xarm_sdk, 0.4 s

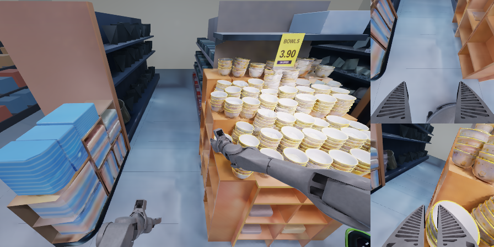R 812 -161 115, 89 8 -45, 23 -93 30, 30. L 437 220 -130, 49 -1 -87, 0 -100 2, 119. Base. Camera 56 23 723, 84 0 -55, 1 -100 0
right.set_servo_cartesian([812.4, -160.8, 114.7, 146.5, -57.5, 43.4])
right.set_gripper_position(213)
left.set_servo_cartesian([436.6, 220.1, -130.4, 178.9, -29.4, 0.6])
left.set_gripper_position(845)
base.move(0.0, 0.0, 0.0)

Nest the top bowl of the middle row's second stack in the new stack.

right.set_servo_cartesian([810.5, -155.6, 134.7, 146.6, -57.4, 43.4])
right.set_gripper_position(224)
left.set_servo_cartesian([436.6, 220.1, -130.4, 178.9, -29.5, 0.6])
left.set_gripper_position(844)
